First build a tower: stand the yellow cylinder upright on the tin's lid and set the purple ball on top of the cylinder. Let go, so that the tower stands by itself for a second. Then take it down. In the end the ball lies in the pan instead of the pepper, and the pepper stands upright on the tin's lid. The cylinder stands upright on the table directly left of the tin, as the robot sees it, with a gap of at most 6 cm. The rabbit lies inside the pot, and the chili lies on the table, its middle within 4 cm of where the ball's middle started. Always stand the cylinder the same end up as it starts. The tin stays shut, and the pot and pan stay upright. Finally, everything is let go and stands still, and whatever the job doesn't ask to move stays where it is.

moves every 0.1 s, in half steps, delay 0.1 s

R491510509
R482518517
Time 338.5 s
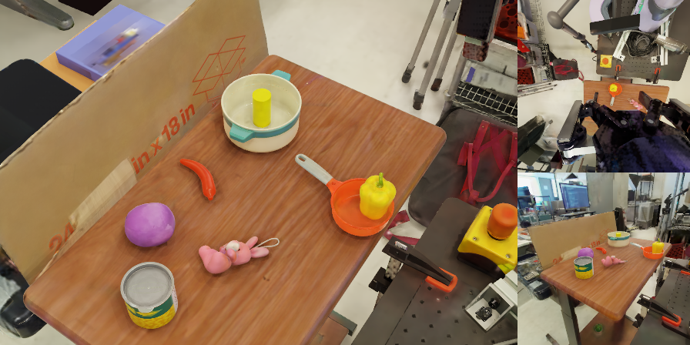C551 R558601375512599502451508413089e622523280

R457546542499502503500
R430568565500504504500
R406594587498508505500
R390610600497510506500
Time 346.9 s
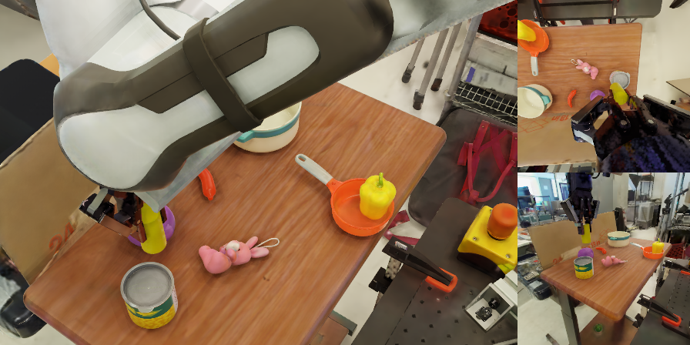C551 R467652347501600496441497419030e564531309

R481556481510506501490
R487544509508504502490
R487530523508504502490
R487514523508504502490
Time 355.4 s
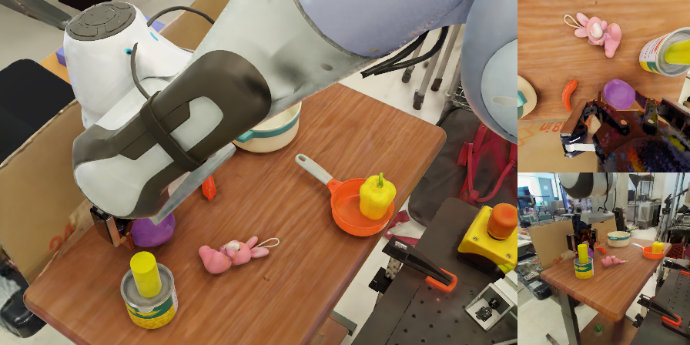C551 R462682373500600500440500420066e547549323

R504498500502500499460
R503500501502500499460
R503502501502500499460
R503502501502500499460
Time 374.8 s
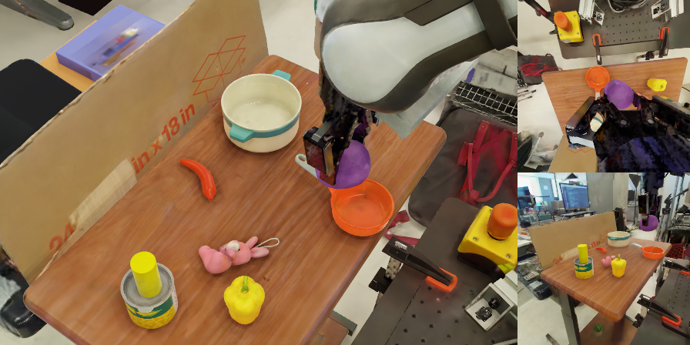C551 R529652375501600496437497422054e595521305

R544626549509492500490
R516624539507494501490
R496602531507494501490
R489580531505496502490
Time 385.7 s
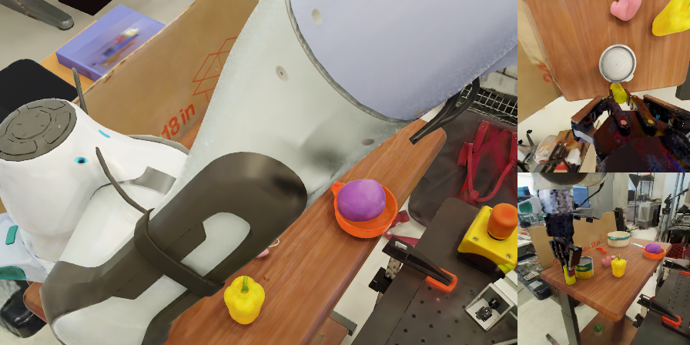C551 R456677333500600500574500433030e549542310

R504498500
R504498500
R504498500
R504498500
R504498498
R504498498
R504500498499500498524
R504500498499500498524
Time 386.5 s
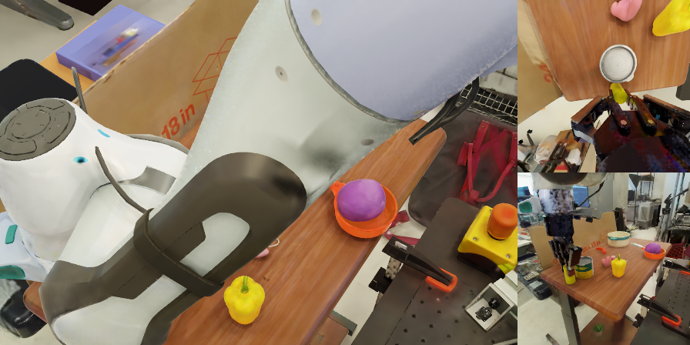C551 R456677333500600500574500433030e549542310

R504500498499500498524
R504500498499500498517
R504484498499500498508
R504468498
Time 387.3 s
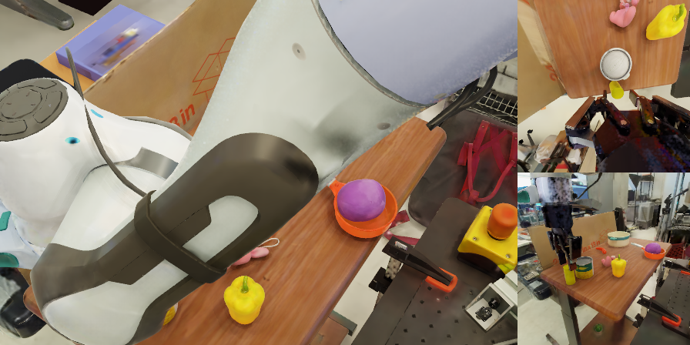C551 R457667334500600500574500432054e555537309

R655432530500498500522
R692462535497496499522
R697498532498496501519
R685522527497496504509
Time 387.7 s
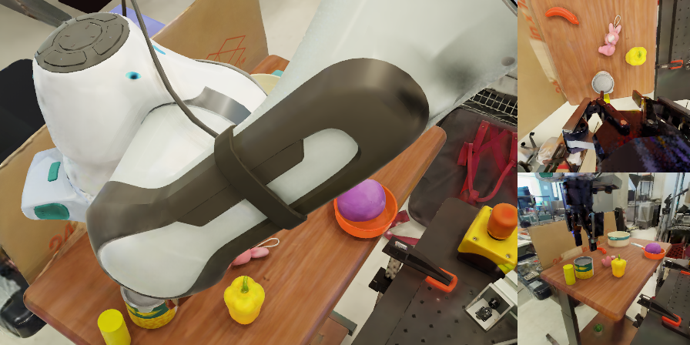C551 R478659341503600501573498431075e568529307

R635554514497496506500
R590578504498496508500
R546582496498496508500
R517578493498496508500
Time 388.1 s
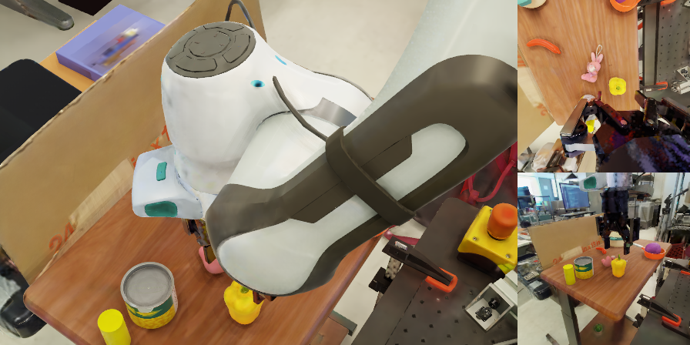C551 R496668343503600501573499432076e575526306

R501562497498496505500
R492550502498496505500
R491532505498496505500
R489518506498496505500
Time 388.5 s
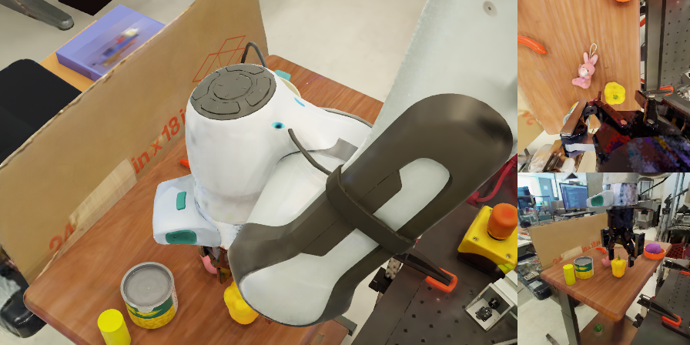C551 R498676342503600501573499432076e571527308

R489508506498496505500
R489502506498498505500
R488502507498498505500
R489502506498498505500
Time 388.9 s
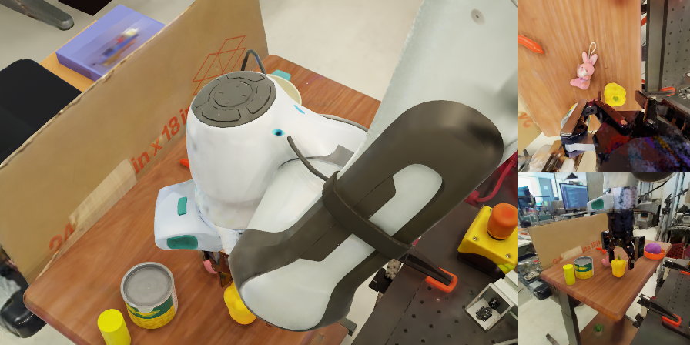C551 R498677342503600501573499432076e570528309

R491502505
R493504504
R496504502
R497502499
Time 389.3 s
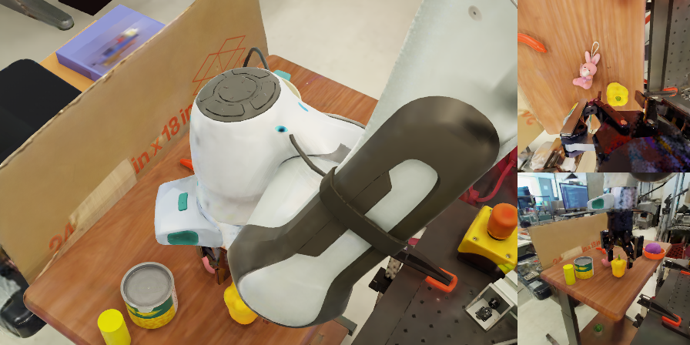C551 R497677343500600500574500433076e570528309

R496502497
R496500497
R496500497
hold
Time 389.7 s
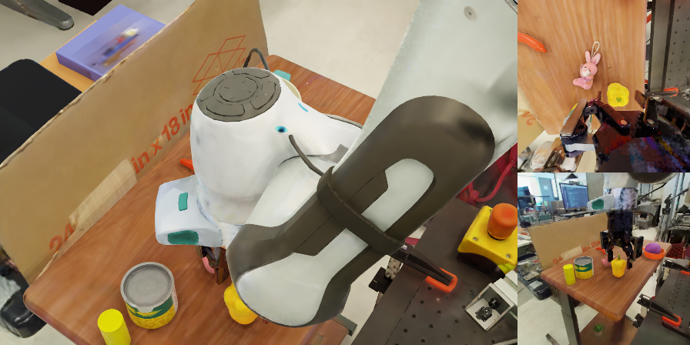C551 R496677343500600500574500433076e570528309

hold
hold
hold
hold
R502500499500500500460
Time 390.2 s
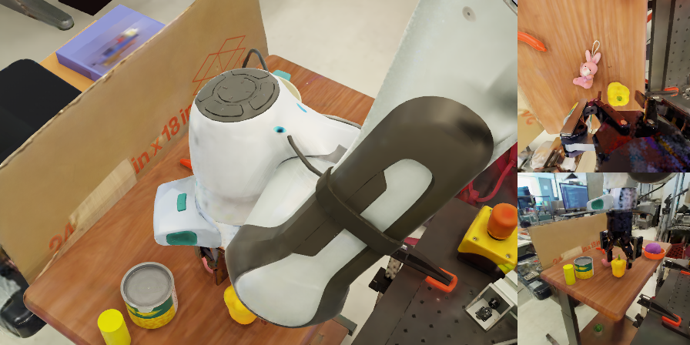C551 R496677343500600500574500433076e569528309

R502500499500500500460
R502500499500500500460
R502500499500500500460
R502500499500500500460
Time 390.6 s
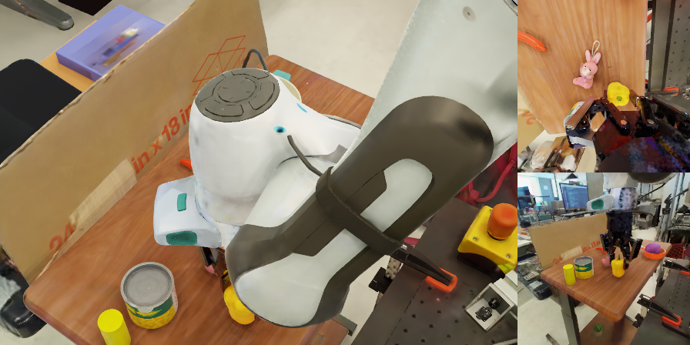C551 R496677343500600500574500433044e569528309

R502500499500500500460
R502502499500500500460
R502502499500500500460
R497484499500500500460
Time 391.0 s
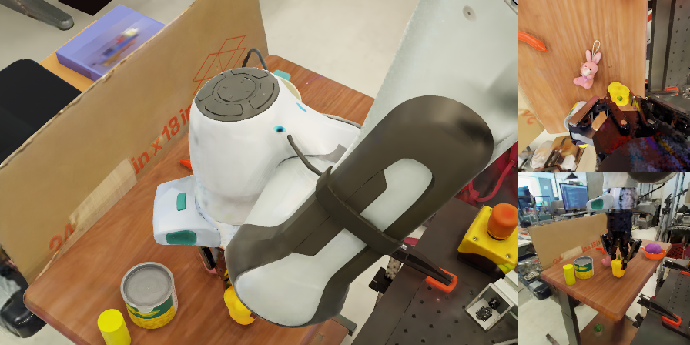C551 R496677343500600500574500433041e570528309

R493468499
R464428501
R437388505
R405356508
R382340509
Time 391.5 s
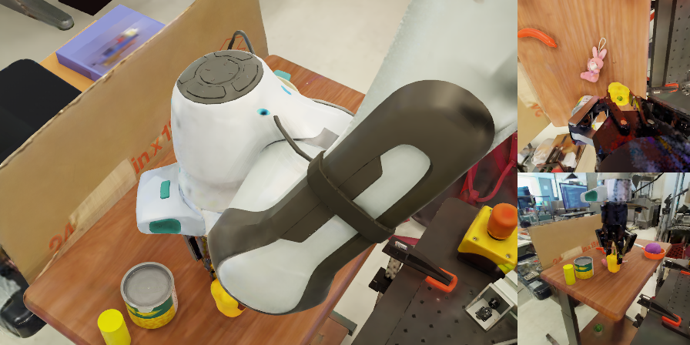C551 R488668344499600500575501434041e571527308

R379374508
R383414506
R412488504499504494490
R432548505499504494490
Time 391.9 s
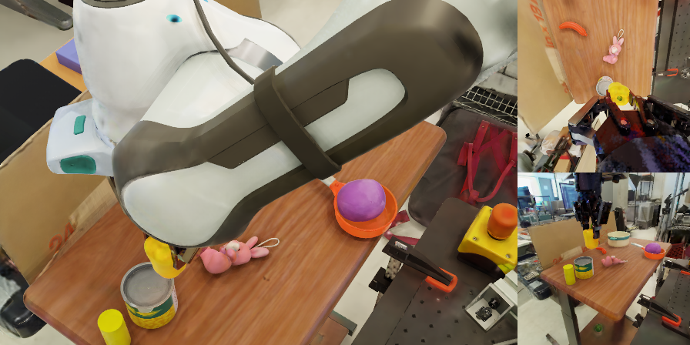C551 R471650345497600500575503434041e570528307

R459578504498504492490
R476580506501504493490
R480558506503504496490
R483536507504504500490
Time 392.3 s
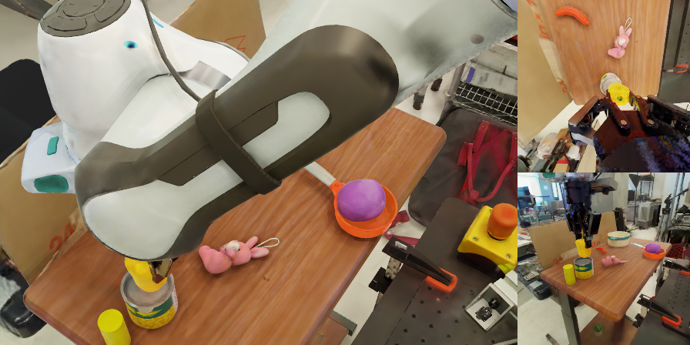C551 R468661345500600498575499434041e563532310

R486514508504504500490
R488500507504504500490
R489494506504504500490
R491494505504504500490
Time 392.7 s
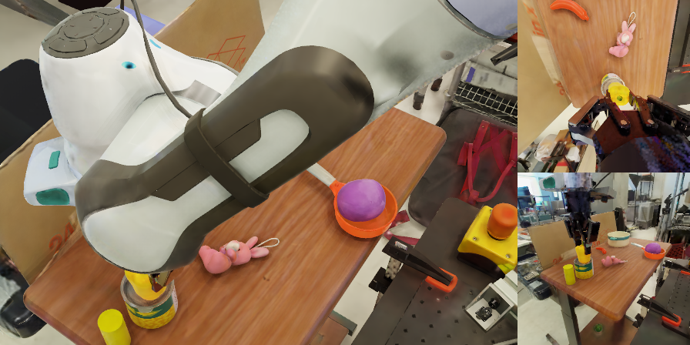C551 R467664345500600498575499434041e560534312

R494494506504504500490
R494496506504504500490
R496496505
R498498505
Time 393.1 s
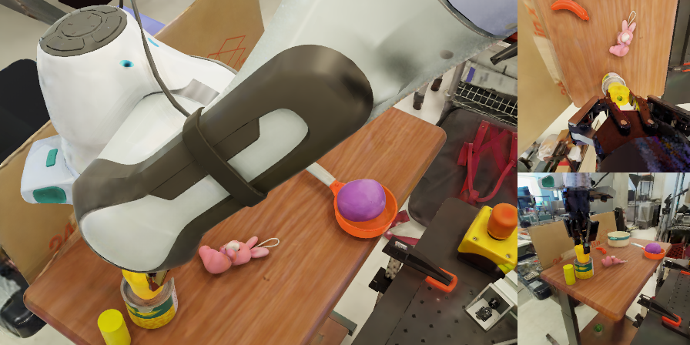C551 R466664345500600498574499433041e560534311

R499500507
R502500508
R502500508
R502500504
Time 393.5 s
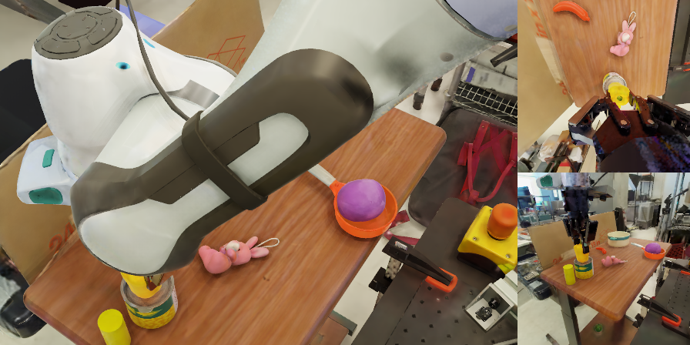C551 R466664345500600500574500433041e560534311

hold
hold
hold
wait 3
R500502500500500500529
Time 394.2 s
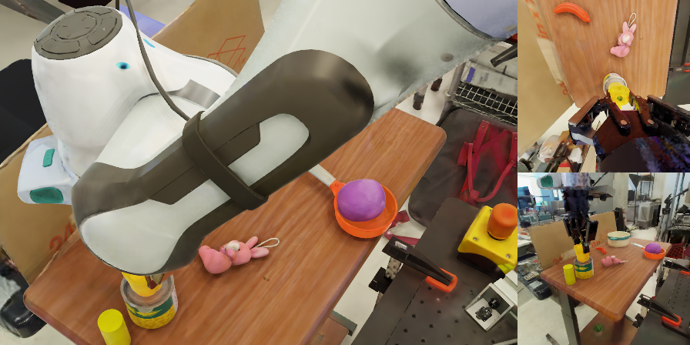C551 R466664345500600500574500433041e560534311

R500504500500500500529
R500502500500500500529
R500502500500500500522
R500486500500500500513
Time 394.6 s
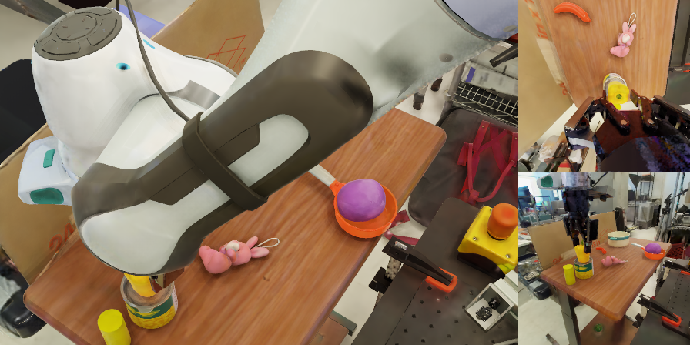C551 R466664345500600500574500433066e560534311

R500472500
R507446505
R518424508499504498500
R548436522499512498500
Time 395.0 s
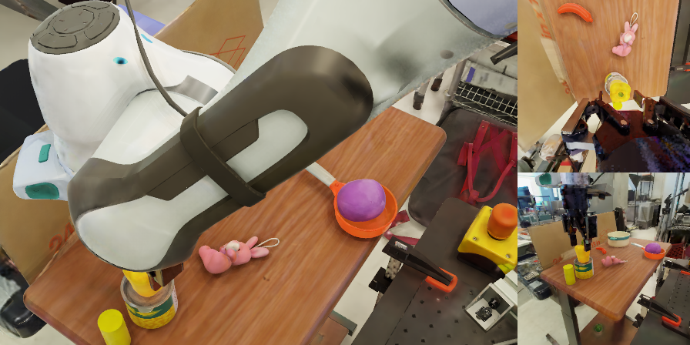C551 R465661346499600501574501433071e561533311

R573456534498518496500
R605504548498526496500
R630546555495530496500
R630576552496532497500
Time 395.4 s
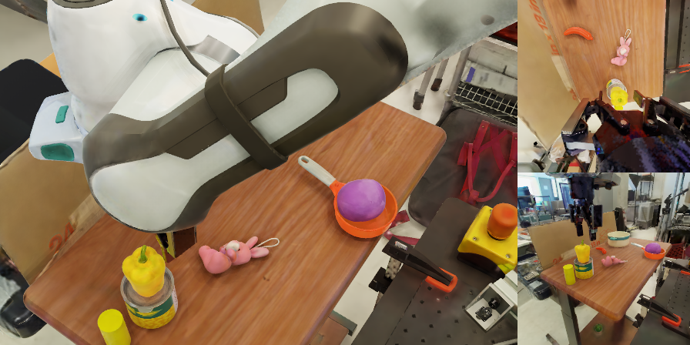C551 R474658355500600501566501425071e566531311

R619592547496530502500
R590594529496524502500
R565594515496518502500
R535582502496512502500
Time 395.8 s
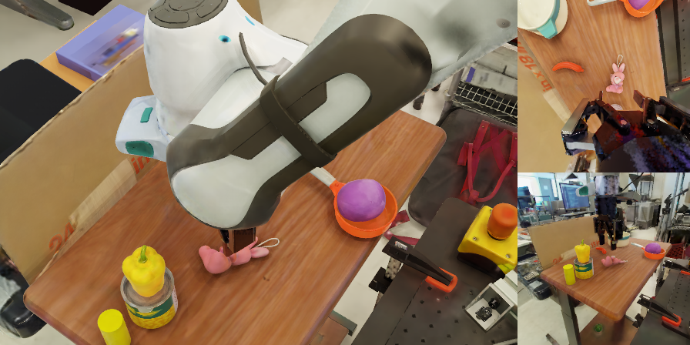C551 R489672363502600502557500418071e566532315

R517572493496508505500
R507552492496506505500
R504540491496504505500
R504522491495504503500
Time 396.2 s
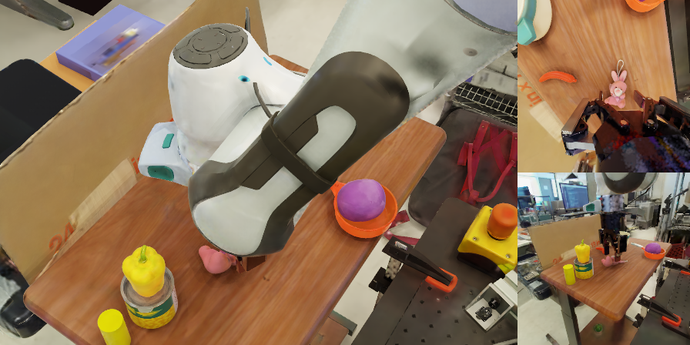C551 R491681363502600502555501417071e562535317

R502510492495504503500
R502500492496504505500
R501498493496504505500
R501498493496504505500
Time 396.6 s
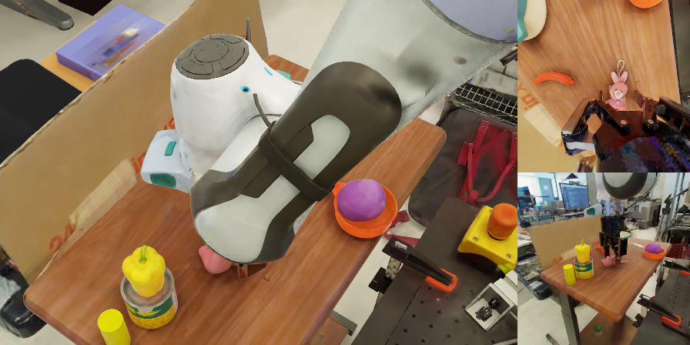C551 R491683363501600502555501417071e561536318

R502498492495504503500
R503498494
R503498494
R503498494
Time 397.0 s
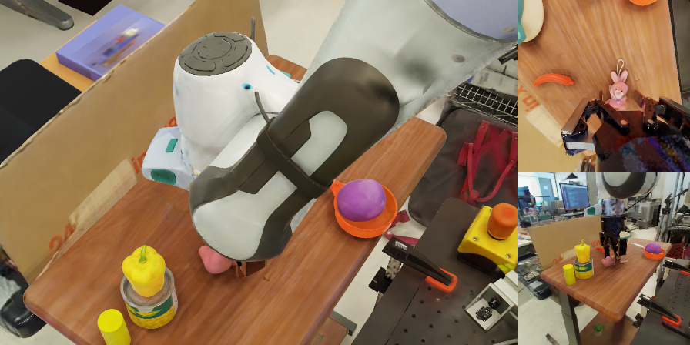C551 R491683363501600500553500415071e561536318

R503498494
R504498495
R504496498
R502496499
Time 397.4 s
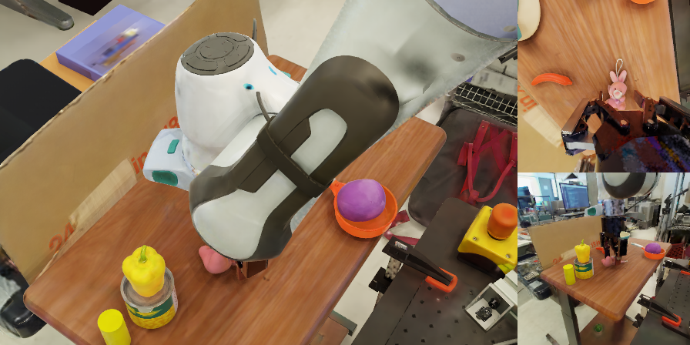C551 R491683362500600499553499415071e561536319

R502494499
R502496499
R502496499
hold
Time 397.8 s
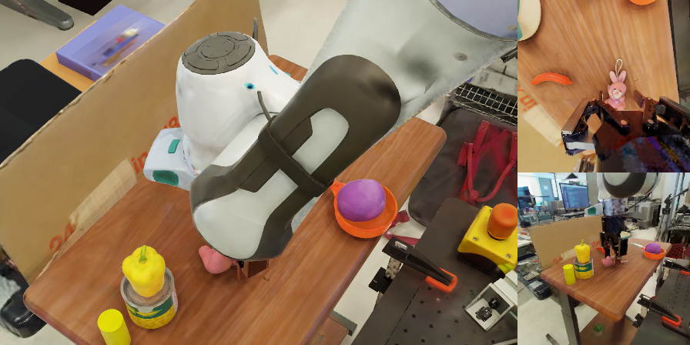C551 R491683362500600499554499416071e561535318

hold
hold
hold
hold
R498502501502500499460
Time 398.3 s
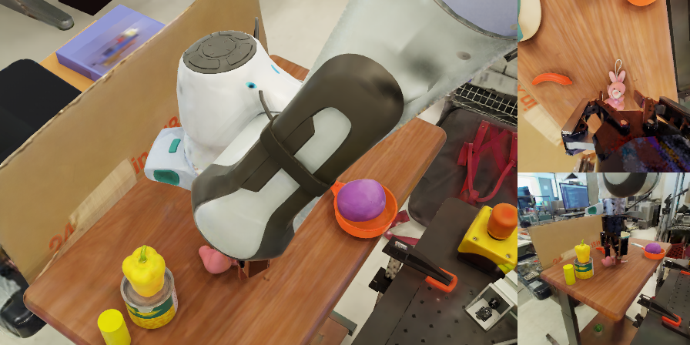C551 R491682362500600499554499416071e562535318

R498502501502500499460
R498502501502500499460
R498502501502500499460
R498502501502500499460
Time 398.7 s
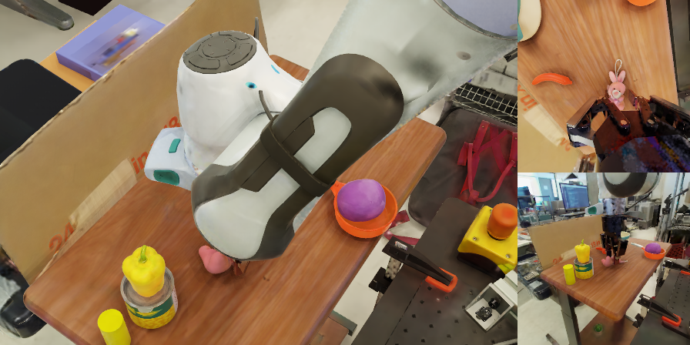C551 R491682362500600499554499416039e562535318

R498502501502500499461
R499502503502500499471
R499502503502500499478
R501490506502500499478
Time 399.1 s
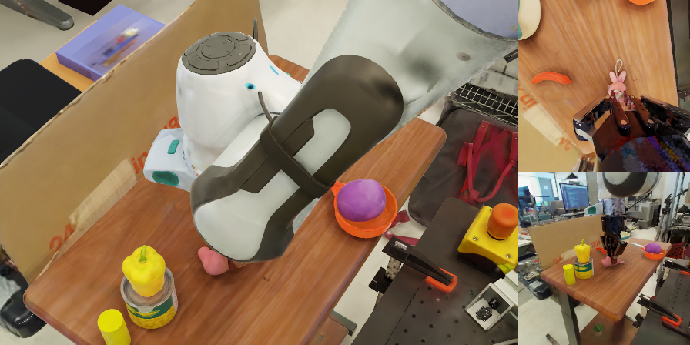C551 R491682361500600499554499416022e562535318

R502476508502500499478
R507456539
R511440567
R520420609
R526410641
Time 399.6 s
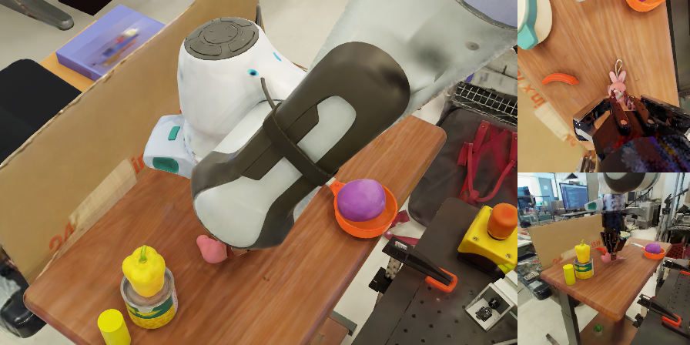C551 R491677368499600501553502415022e564534318

R527404660
R528404666496496497490
R525406664495496496490
R520410660494496497490
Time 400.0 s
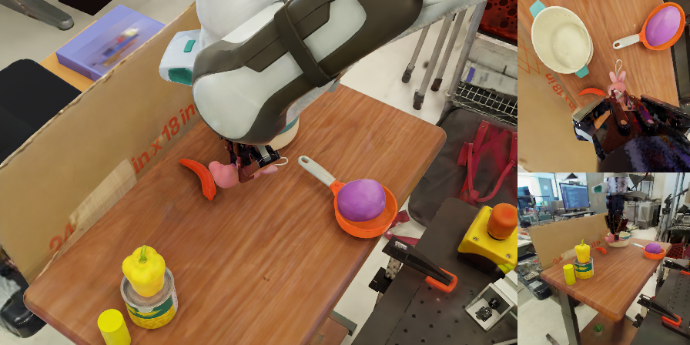C551 R495665389499600502553503415022e568533321

R515418655494496497490
R511428655494496497490
R504458634492496498490
R500484614492496498490
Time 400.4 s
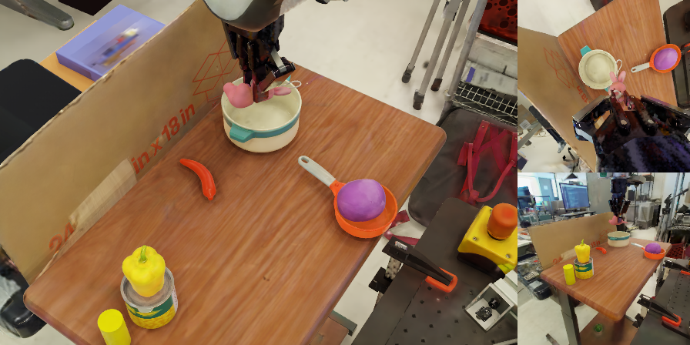C551 R500649414500600504553503415022e570535327

R493538576492496498490
R489582547491496500490
R487622523491498500490
R485642515492498502490
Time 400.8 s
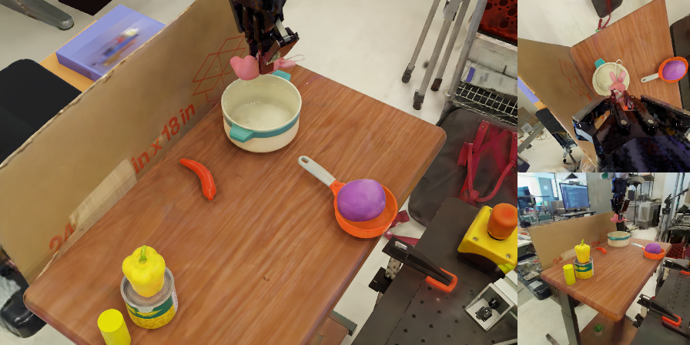C551 R502653422501600503553502415022e567540333

R484636513495498503490
R486620512496498505490
R485590510496498505490
R482564509496498505490
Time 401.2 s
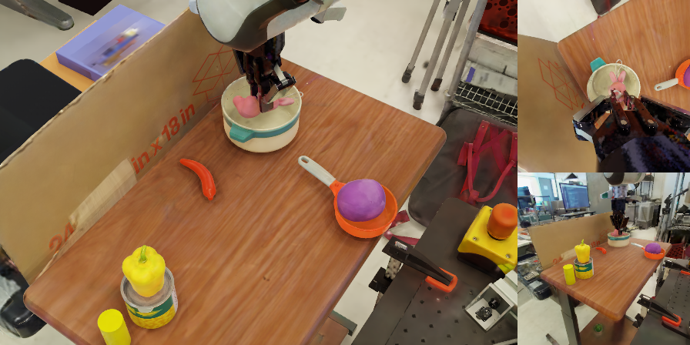C551 R502674423503600502553500415022e562547339

R482542509495498507490
R482530509495498507490
R484520509495498507490
R486514508495498507490
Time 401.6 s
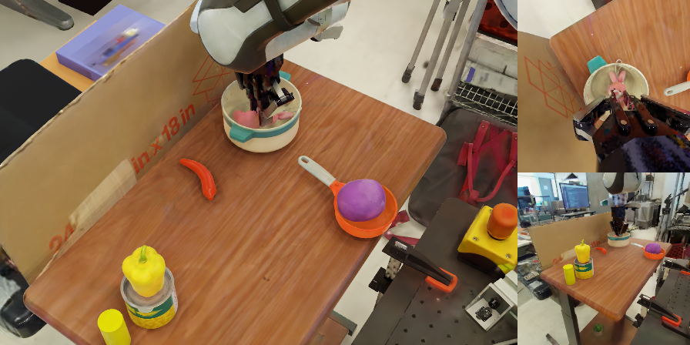C551 R502679423503600502554500416022e560550341

R486510508495498507490
R486508508495500507490
R486508508496500505490
R485508506496500505490
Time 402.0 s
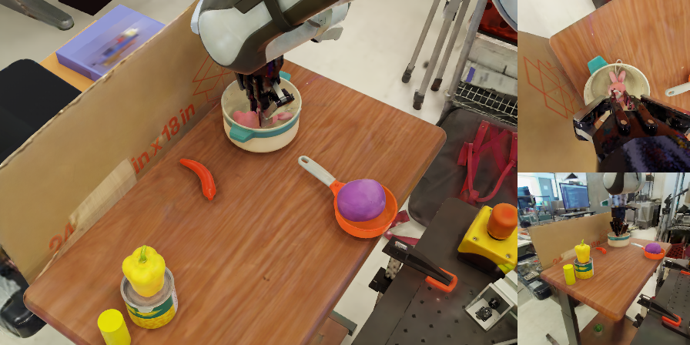C551 R501679423502600502553500415022e560551341

R488510507496498505490
R493508504
R496506502
R500500500
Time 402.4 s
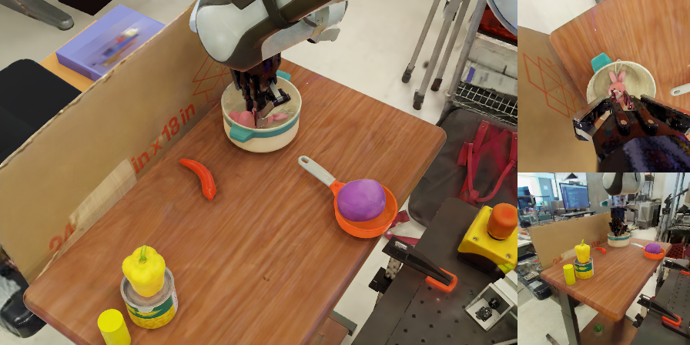C551 R500680424500600500554500416021e560552343

R501498497
R502496495
R502496495
R503496494
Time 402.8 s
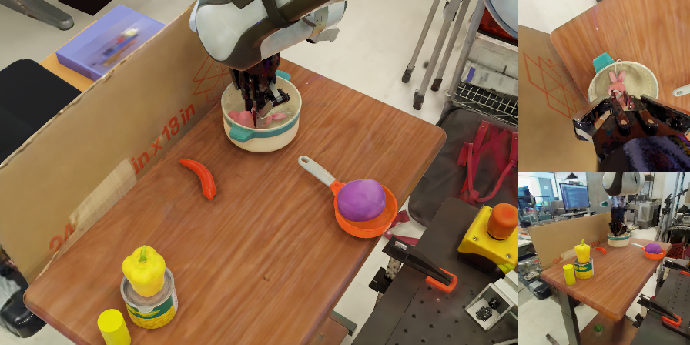C551 R499681425500600500554500416021e560553343

R504496495
R504496495
R503496496
R504496498
R502496499
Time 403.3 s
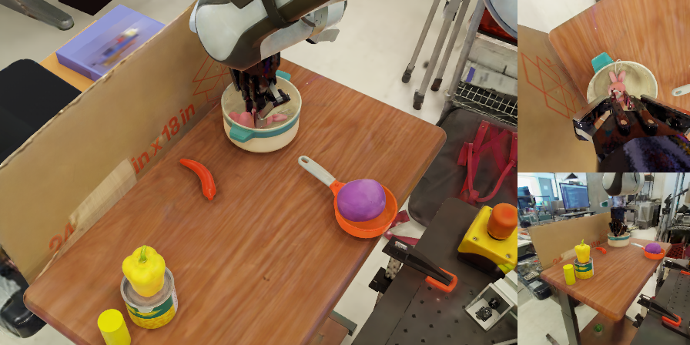C551 R499681424500600500554500416021e560553343

R502496499
R502496499500500500525
R502498499500500500525
R502500499500500500525
R502500499500500500516
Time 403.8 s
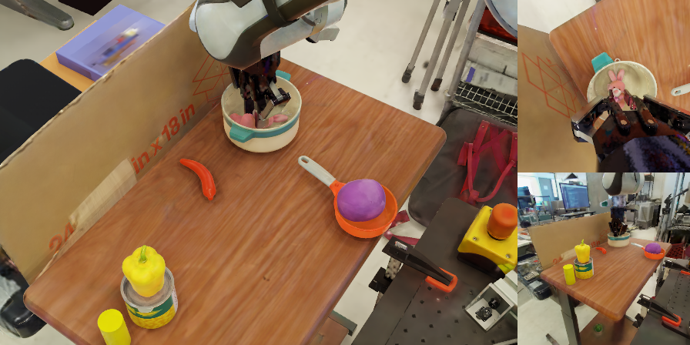C551 R499680424500600500554500416034e560552343

R504486498500500500507
R504472498
R500432496500506500500
R498398492502510499500
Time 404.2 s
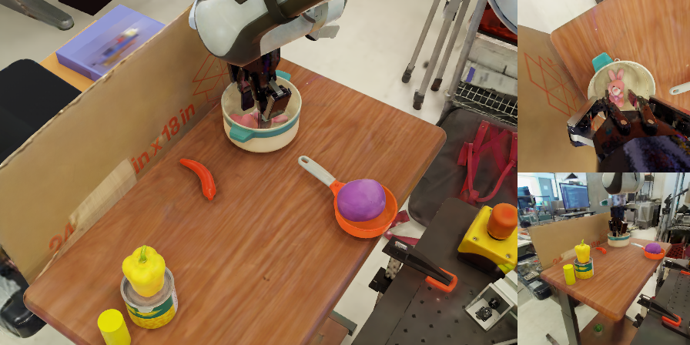C551 R499677424500600499554500416046e561550342

R490390478502534499500
R483394464502558499500
R477426449501580497500
R476458438501592497500
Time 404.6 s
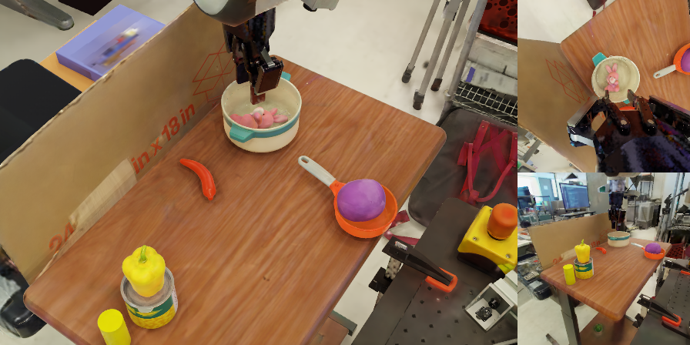C551 R497662422499600500540500408046e563545337

R476488434501600497500
R477504433501604497500
R477512435501606497500
R476514438502606499500
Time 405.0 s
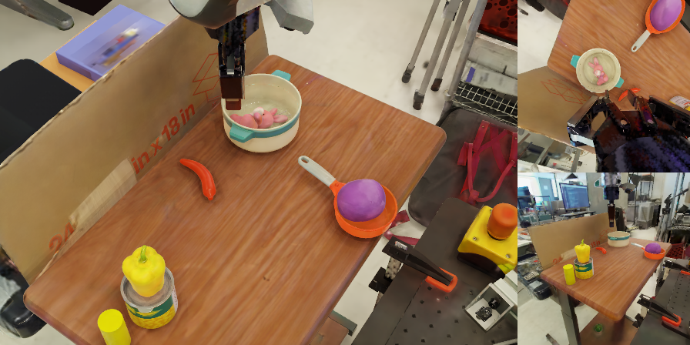C551 R491658413500600499494499400046e561542331

R476516443504606498500
R474520444504606500500
R473528446505606502500
R472538447505604502500
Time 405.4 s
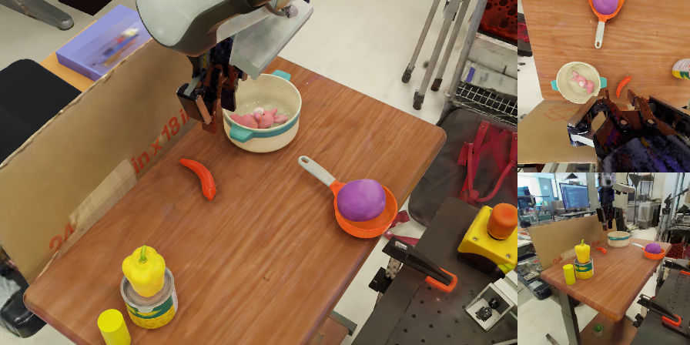C551 R485661402501600497441499420046e558541326

R475560454507594501500
R480580463507584501500
R488602482507560501500
R494616497507540501500
